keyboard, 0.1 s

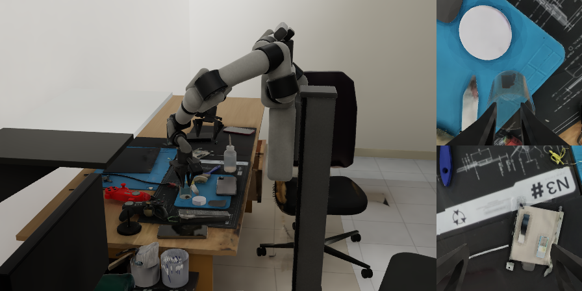R -53 729 2128, -15 92 -36, -90 2 44, 81. L -120 774 1705, 1 100 -1, -88 0 -48, 23. Camera 824, 0 34 94, 100 0 0

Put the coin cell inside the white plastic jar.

R> d8 r14 w2 k6 q3 j2 z9 L> a1 r3 x1
